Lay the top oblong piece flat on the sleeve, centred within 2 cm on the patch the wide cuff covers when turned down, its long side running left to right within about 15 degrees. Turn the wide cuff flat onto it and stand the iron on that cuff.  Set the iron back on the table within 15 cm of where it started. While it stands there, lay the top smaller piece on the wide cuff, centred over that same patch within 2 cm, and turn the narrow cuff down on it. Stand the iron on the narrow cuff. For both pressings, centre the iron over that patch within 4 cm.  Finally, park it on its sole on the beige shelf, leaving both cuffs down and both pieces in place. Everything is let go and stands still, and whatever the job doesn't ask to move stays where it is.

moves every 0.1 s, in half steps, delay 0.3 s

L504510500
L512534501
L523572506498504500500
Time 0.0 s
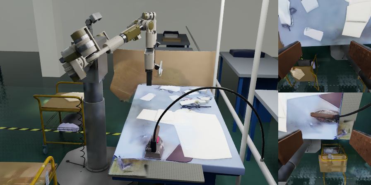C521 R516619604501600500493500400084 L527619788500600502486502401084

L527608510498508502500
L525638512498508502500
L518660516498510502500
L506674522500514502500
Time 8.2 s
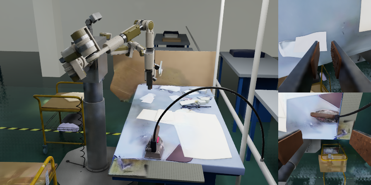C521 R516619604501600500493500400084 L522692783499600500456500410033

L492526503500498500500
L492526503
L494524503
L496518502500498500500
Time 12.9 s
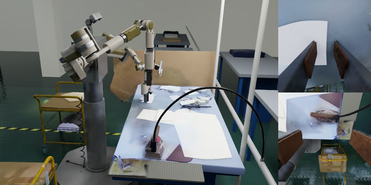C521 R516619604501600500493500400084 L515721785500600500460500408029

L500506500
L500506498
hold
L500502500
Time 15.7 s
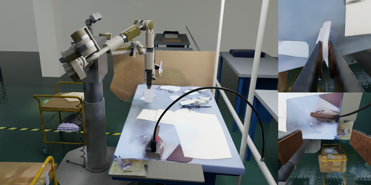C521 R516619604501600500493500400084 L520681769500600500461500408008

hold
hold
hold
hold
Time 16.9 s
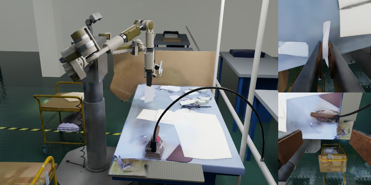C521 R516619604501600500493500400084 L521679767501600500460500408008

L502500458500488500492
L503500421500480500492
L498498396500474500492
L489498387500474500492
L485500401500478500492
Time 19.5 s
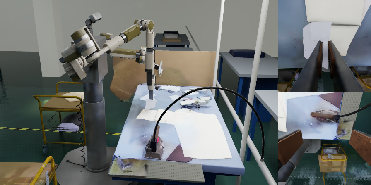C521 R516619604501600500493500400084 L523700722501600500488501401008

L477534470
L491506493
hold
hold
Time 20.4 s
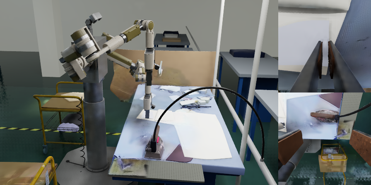C521 R516619604501600500493500400084 L516720705500600500486500401017

hold
hold
L511472513484500503509
L523446526470500505509
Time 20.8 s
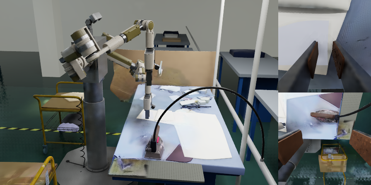C521 R516619604501600500493500400084 L516720705500600500486500401024

L536442545468500505507
L545450556466500505505
L548450558466500505506
L548450558469500507505
L550450560468498505506
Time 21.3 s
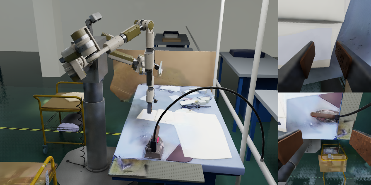C521 R516619604501600500493500400084 L521711710496598479486478403037

L550450558468498505505
L548450558468500505506
L543450554468500505505
L543450554469500507506
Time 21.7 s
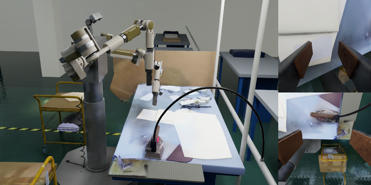C521 R516619604501600500493500400084 L530699721491589455485454413046

L545450554467500507505
L531472533482498504500
L509494509
hold
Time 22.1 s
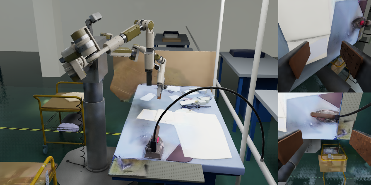C521 R516619604501600500493500400084 L540687733486572432486430430055

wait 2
L512534503
L537614513
L542676524
L522652524
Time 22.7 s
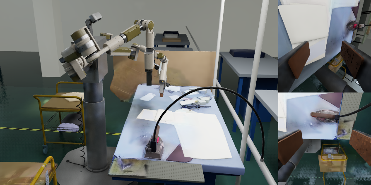C521 R516619604501600500493500400084 L543687735487571431488429430055

L503566508
L498514500
hold
hold
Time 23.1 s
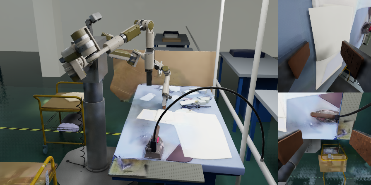C521 R516619604501600500493500400084 L549715740487571431488430430055

hold
L505500491
L506500481500502498500
L506500477
L508500477
L506496483499506494500
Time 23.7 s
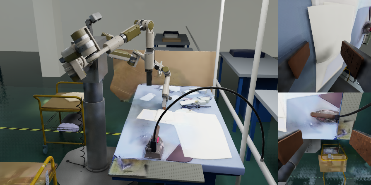C521 R516619604501600500493500400084 L549716738486571431487429430055

L505494487497510490500
L503492494496516482500
L502488500496524476500
L502486502496526476500
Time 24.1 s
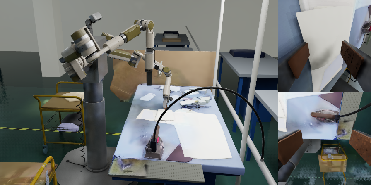C521 R516619604501600500493500400084 L550716734486571431481430431055

L504488502496524476500
L500486504496524476500
L494482505496526474500
L493482507494526474500
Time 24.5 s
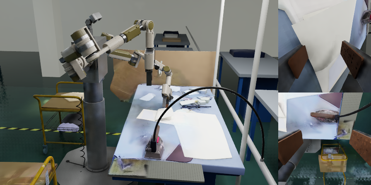C521 R516619604501600500493500400084 L551713733487571431456433440055

L493482507494524476500
L491484509496524476500
L487484509496524476500
L487484509496524476500
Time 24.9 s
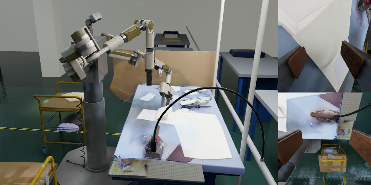C521 R516619604501600500493500400084 L550710734487571431435441452055

L487484509496526474500
L485486509496526474500
L483488510496524476500
L481488512494524476500
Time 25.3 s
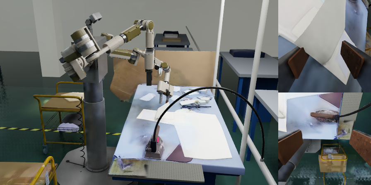C521 R516619604501600500493500400084 L547706736486571431415455471055

L481490512494524476500
L479492512496524476500
L477492512496526474500
L477496512496524474500
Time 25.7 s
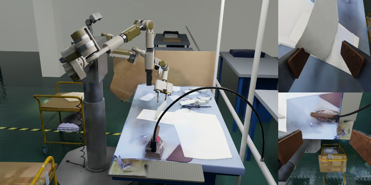C521 R516619604501600500493500400084 L543703738486571431406470488055

L477498512496522476500
L485500509497514488500
L485502507497514488500
L476504506496520480500
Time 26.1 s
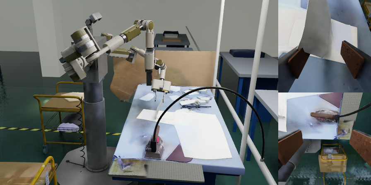C521 R516619604501600500493500400084 L539701740487571431401489508055

L480504506499514486500
L482504504499514486500
L476508502496518482500
L476508502497516486500
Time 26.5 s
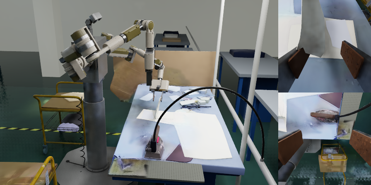C521 R516619604501600500493500400084 L535702742487571431402502521055

L478512502497514486500
L480516500497514486500
L476516500499514486500
L484510502499508490500
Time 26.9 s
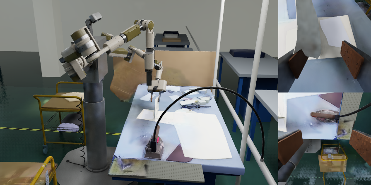C521 R516619604501600500493500400084 L530703742487571430407515533055

L486514501497508494500
L486520501497510492500
L484522502499508492500
L488516501499506494500
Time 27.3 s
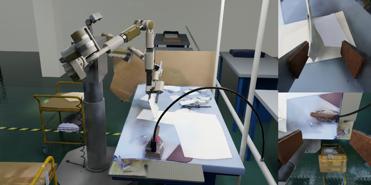C521 R516619604501600500493500400084 L526706742487571431411522540055

L490514505500506496500
L491518511499506494500
L498510518
L502502526
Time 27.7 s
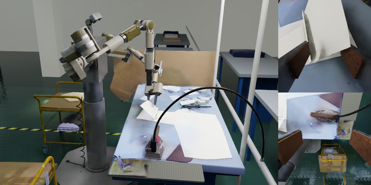C521 R516619604501600500493500400084 L524710742486571431415527545055

L509490531500496504500
L513480535501492508500
L522458546503484514516
L531438555506476522516
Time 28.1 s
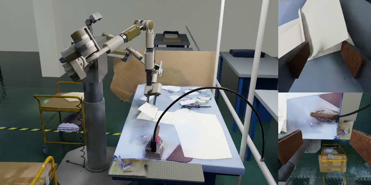C521 R516619604501600500493500400084 L523712746486571431416528546055

L536432559504476522516
L535432557504476522512
L521462532510452545500
L509490507514430567500
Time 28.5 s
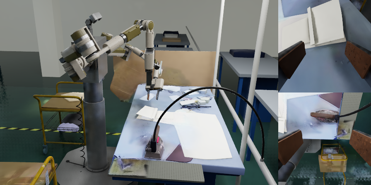C521 R516619604501600500493500400084 L527702756486571431408515535075

L502500502515428571500
L500500500513428571500
L500500500513426571500
L500500500515428571500
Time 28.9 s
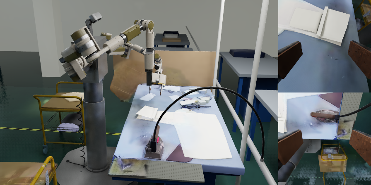C521 R516619604501600500493500400084 L532695763487571431403475492083

L498500500515428571500
L500500500515426571500
L500500502508460539500
L500500500501494506500
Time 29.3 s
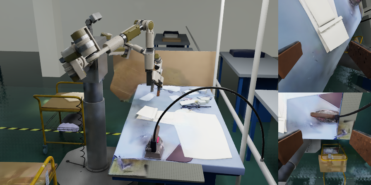C521 R516619604501600500493500400084 L532694763487571431451435443083

hold
hold
L509506505504500502500
L534524521514494503500
